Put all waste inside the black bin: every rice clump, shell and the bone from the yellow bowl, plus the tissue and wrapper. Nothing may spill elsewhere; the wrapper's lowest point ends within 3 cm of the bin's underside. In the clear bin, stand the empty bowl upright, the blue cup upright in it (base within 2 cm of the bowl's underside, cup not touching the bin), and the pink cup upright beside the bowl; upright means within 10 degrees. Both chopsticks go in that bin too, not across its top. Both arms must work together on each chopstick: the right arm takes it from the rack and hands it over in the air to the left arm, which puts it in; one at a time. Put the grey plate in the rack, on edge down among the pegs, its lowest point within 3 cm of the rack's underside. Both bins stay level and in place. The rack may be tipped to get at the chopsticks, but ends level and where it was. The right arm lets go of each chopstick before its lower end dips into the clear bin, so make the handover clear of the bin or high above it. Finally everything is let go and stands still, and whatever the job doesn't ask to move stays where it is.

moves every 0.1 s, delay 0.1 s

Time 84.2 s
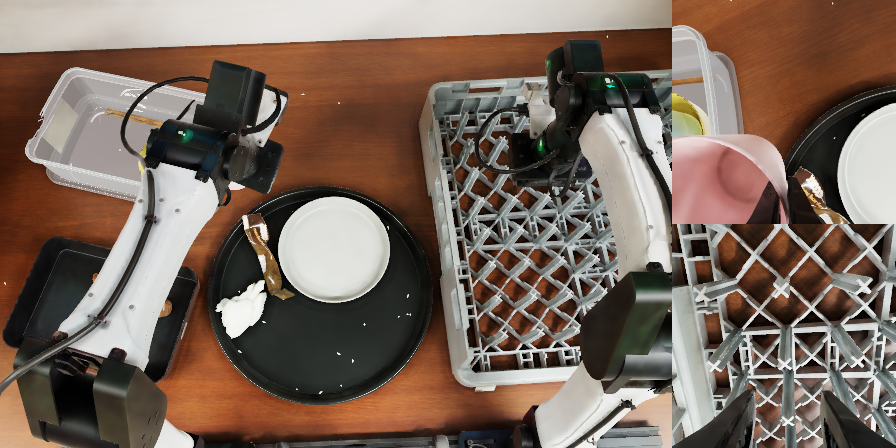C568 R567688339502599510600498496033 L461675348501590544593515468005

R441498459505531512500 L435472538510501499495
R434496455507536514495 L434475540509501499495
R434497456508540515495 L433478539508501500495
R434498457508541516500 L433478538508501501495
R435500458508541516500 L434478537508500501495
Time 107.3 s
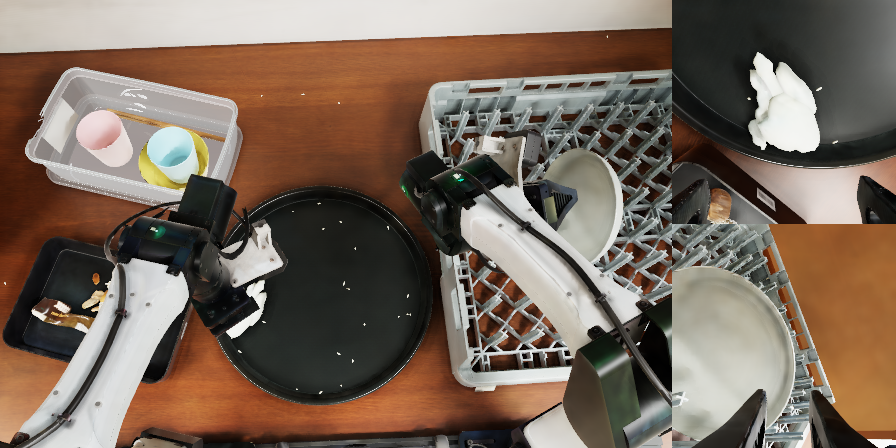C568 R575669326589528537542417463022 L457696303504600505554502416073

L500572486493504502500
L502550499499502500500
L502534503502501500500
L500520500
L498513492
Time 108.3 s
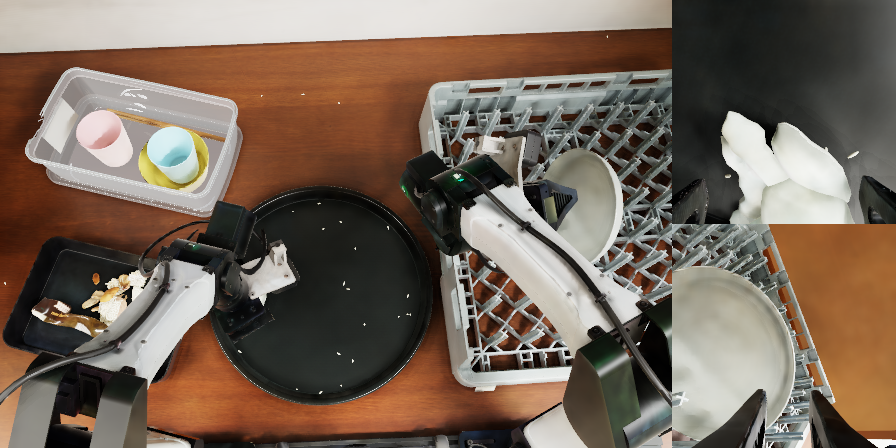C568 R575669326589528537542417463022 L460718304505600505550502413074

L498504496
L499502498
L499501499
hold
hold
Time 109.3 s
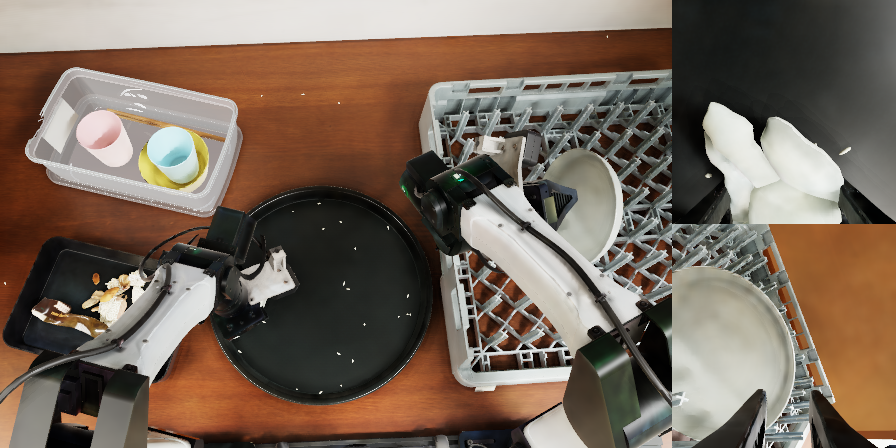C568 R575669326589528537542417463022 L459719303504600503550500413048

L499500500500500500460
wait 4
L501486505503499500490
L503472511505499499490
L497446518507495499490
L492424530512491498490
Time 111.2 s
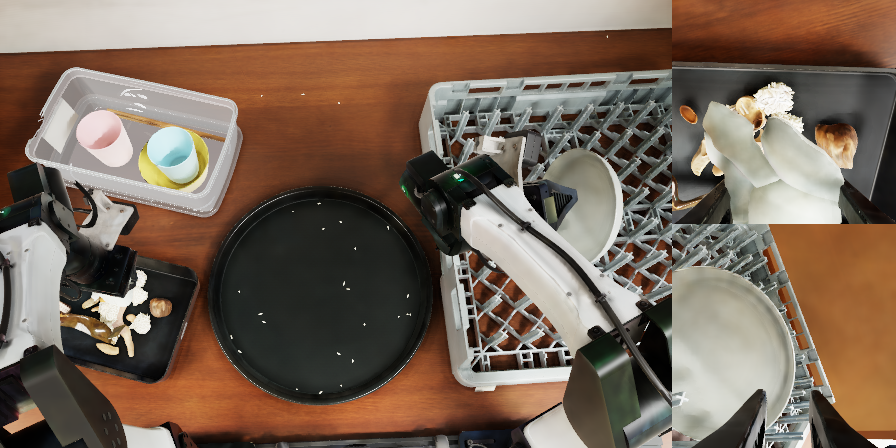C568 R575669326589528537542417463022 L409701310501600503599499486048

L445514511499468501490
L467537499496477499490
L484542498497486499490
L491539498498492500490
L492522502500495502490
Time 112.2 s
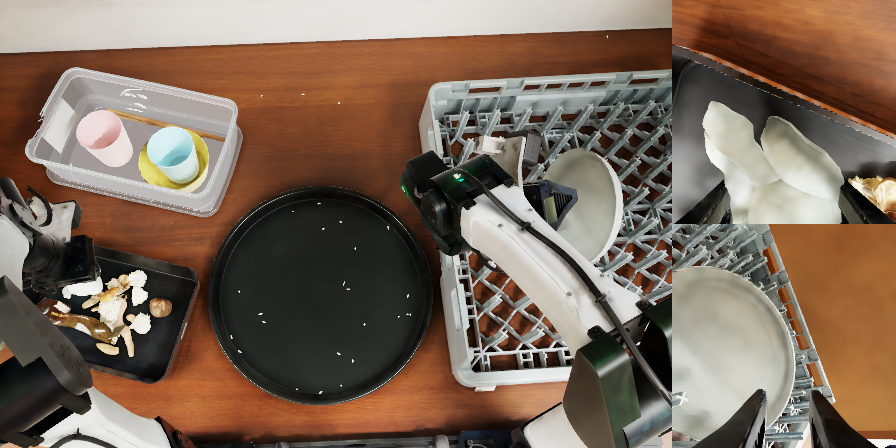C568 R575669326589528537542417463022 L391716314499600505598500519049

L495500498499497501517
L495500498499497501500
L496500498
L497500499
L498499500
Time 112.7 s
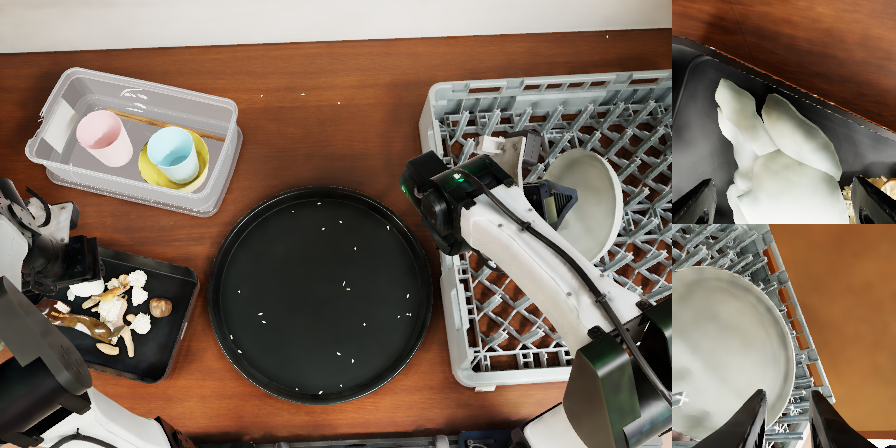C568 R575669326589528537542417463022 L391716314498600504598501521066

hold
L499499501
L499498501
L499498501
L499498501
L499498502
L499498502
L499498502
L499498502
L499498502
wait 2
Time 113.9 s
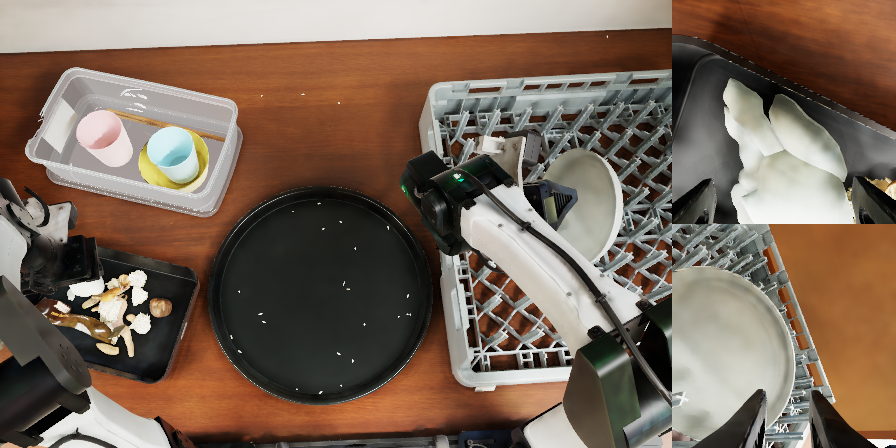C568 R575669326589528537542417463022 L390715314498600504598501522066

hold
hold
L495472508504500502500
L490443515507500505500
L489425515508500505500
L493417510508500505500
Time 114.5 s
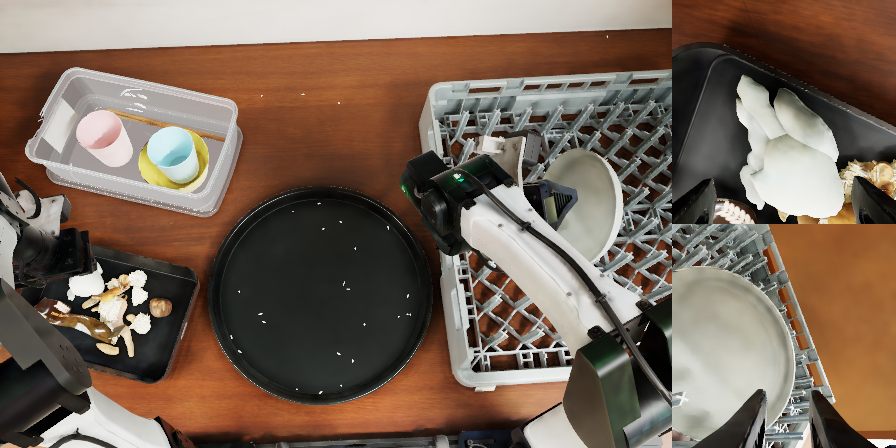C568 R575669326589528537542417463022 L389707315498600503598501522066

L501433499503500502500
L506453492500500500500
L506475493
L503486498
L501489500503500502500
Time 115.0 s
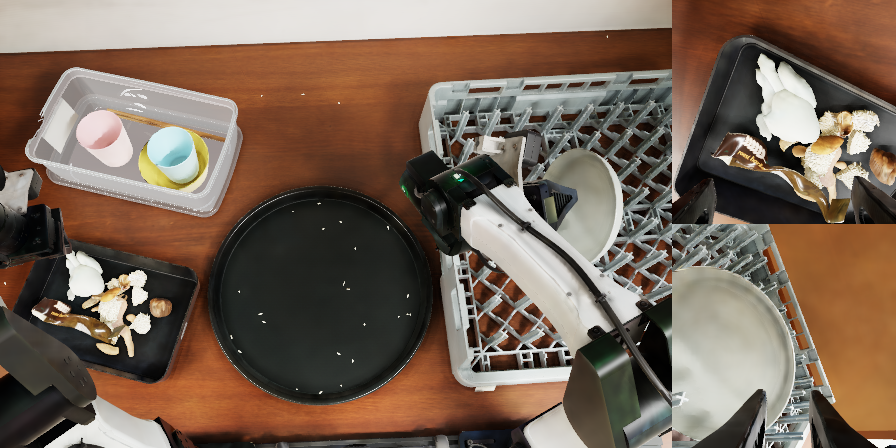C568 R575669326589528537542417463022 L389688314499600502598501522066

L501489500503500502500
L501489500503500501500
L501489500503500501500
L501490501503500502500
L501493501
L501497500
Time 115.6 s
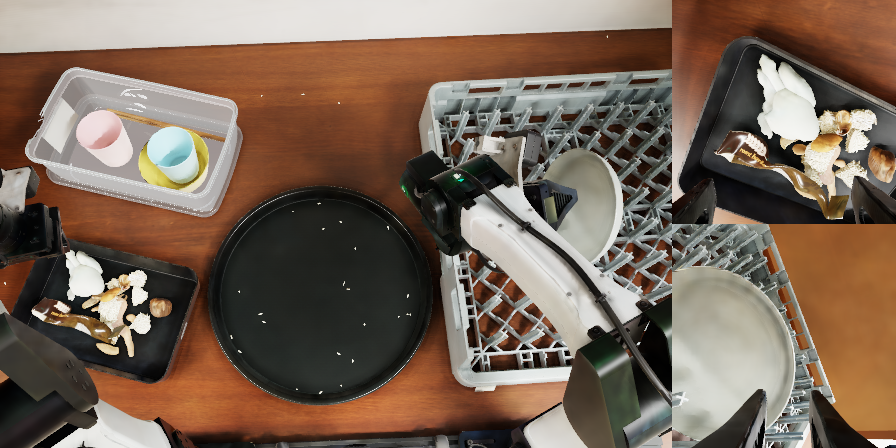C568 R575669326589528537542417463022 L390686314497600504598502522066

hold
L501502500
L501502500
L501502500
L501502500
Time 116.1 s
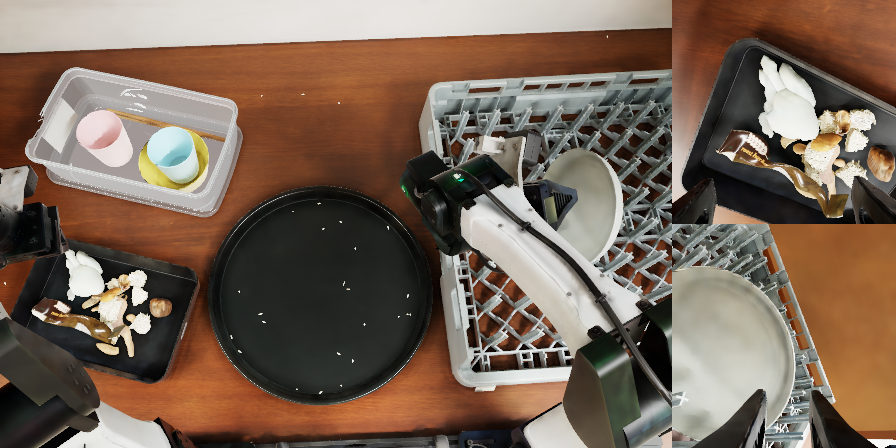C568 R575669326589528537542417463022 L390685314497600505598502522066

L501502500
L501502499
L501502500
L501502499
L501501500
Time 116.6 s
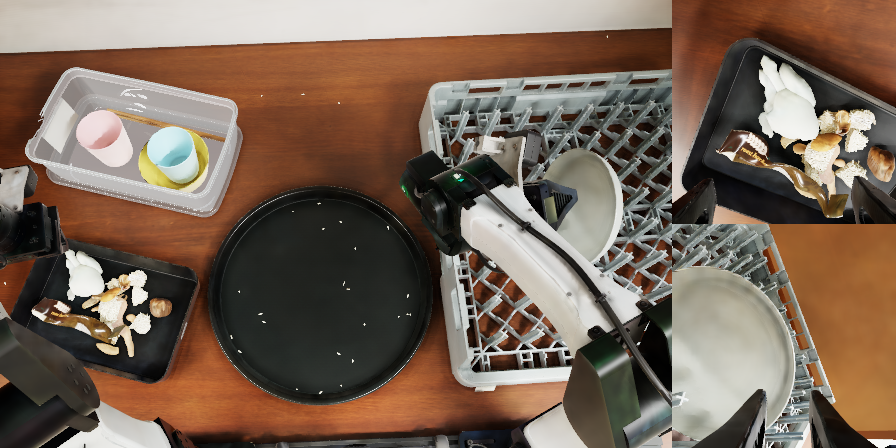C568 R575669326589528537542417463022 L390685314497600505598502522066

L501501500
L501501500
hold
hold
hold
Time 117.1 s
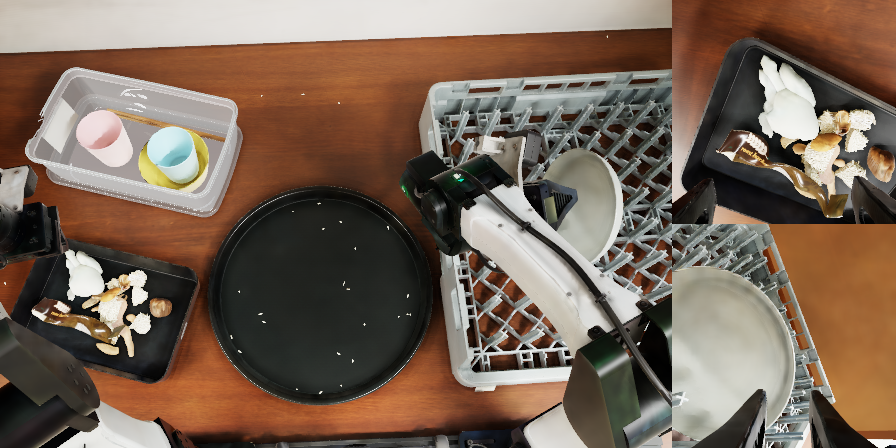C568 R575669326589528537542417463022 L390685314497600505598502522066

done
